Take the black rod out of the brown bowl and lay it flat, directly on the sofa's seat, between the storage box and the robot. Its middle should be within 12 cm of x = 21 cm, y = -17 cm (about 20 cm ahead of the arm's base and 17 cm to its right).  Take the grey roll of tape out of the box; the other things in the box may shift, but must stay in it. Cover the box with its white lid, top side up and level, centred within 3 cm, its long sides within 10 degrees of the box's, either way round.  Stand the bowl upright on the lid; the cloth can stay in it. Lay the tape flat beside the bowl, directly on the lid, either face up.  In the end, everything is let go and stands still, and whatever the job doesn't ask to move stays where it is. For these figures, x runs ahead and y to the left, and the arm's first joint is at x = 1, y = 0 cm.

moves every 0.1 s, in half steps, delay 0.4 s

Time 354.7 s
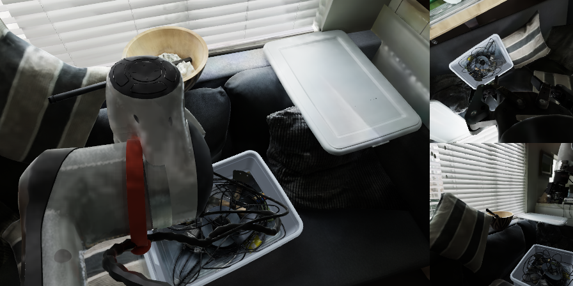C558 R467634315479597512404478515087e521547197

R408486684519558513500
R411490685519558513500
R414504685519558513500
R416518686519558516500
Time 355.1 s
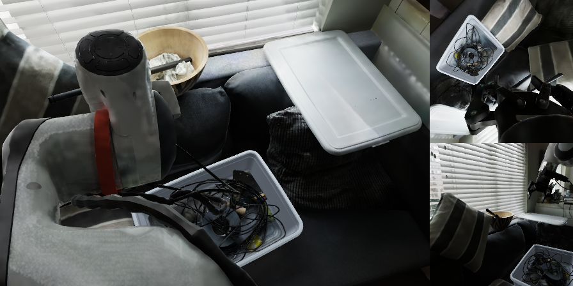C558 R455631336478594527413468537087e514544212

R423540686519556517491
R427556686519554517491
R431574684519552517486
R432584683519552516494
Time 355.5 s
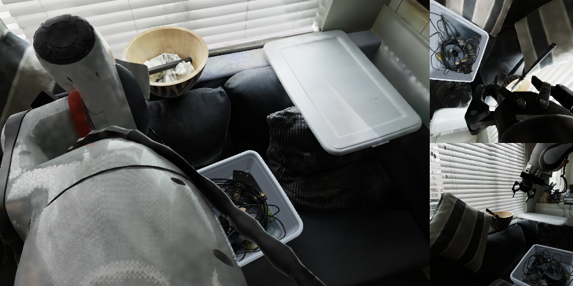C558 R442630363484588546430457558087e507546234

R441574655517542512492
R449558629516534510500
R463528589512522506500
R477504558508514503500
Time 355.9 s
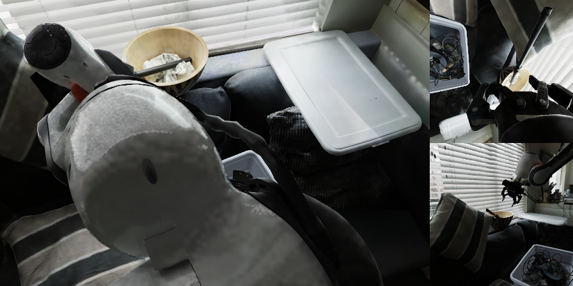C558 R435640386492582557451447569071e502554255

R486490536507508501500
R496484524505506497500
R499488516504504498500
R500492513
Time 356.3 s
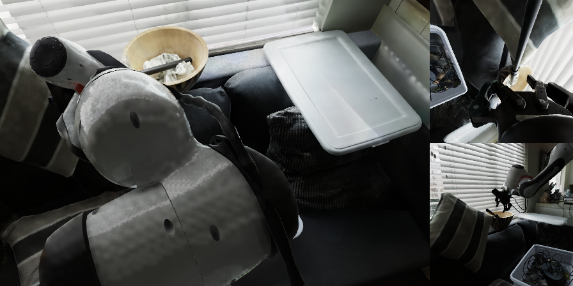C558 R429649398496579561462442572069e496562268

R499496512
R499500507
R498502505
hold
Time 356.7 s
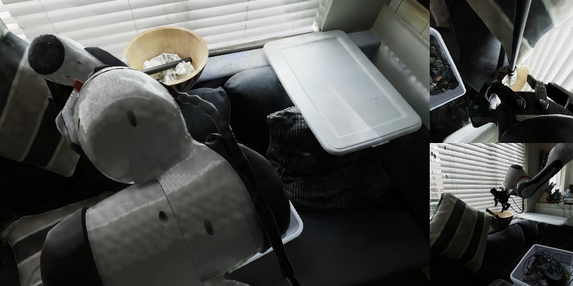C558 R428647401496578562464441572069e495564270

hold
hold
hold
hold
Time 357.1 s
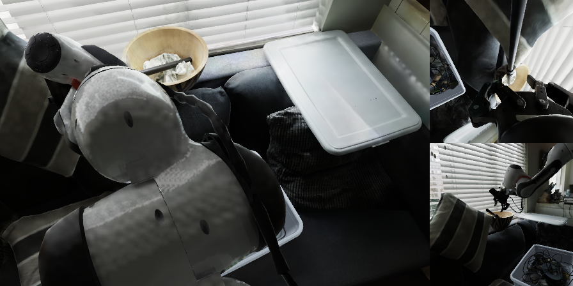C558 R428647402497578563464441572069e494565270

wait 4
R506520517
R511540537500498500500
R518578575500494500491
R521610610500490500491
R511614615501488502491
R502606610502490504500
R491568579503492505500
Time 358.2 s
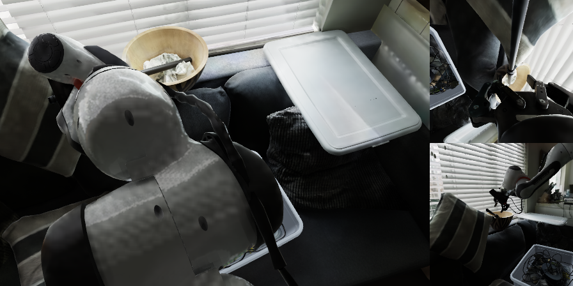C558 R430651405499578562464441573067e494568274

R485532552503494505500
R485506529503494505500
R486492518502494504500
R489492510502494504500
